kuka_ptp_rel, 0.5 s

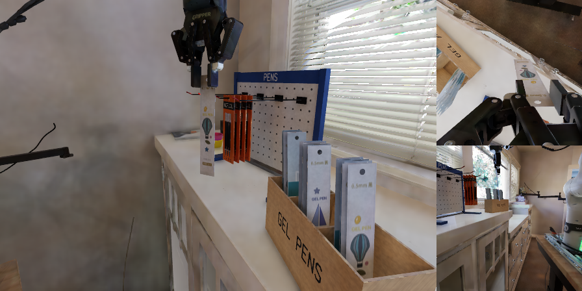R joints -7 -16 -5 -111 -7 92 -23, 438 -132 270, -10 -7 -99, -20 98 -5, 33. Camera 163 -463 272, 66 70 -27, 73 -68 0

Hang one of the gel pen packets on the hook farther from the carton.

PTP_REL {A1 1.48, A2 0.31, A3 4.32, A4 -1.51, A5 2.94, A6 2.52, A7 13.41}
GRIP(18.6)
